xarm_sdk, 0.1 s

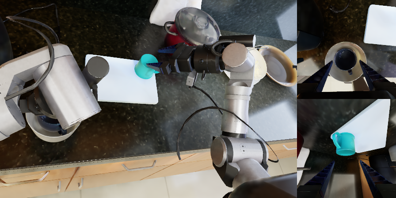R 602 -154 111, 45 49 -75, -74 67 0, 84. L 421 170 102, 34 1 -94, 5 -100 1, 90. Camera 150 193 701, 41 -40 -82, -18 -91 36
right.set_servo_cartesian([601.9, -154.3, 111.4, 179.7, 41.7, -132.6])
right.set_gripper_position(690)
left.set_servo_cartesian([421.4, 169.7, 101.7, 179.4, -19.8, 3.0])
left.set_gripper_position(740)

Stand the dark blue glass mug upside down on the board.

right.set_servo_cartesian([590.5, -164.9, 150.0, 186.9, 43.8, -123.2])
right.set_gripper_position(850)
left.set_servo_cartesian([423.2, 171.6, 88.7, 179.9, -20.0, 3.0])
left.set_gripper_position(734)
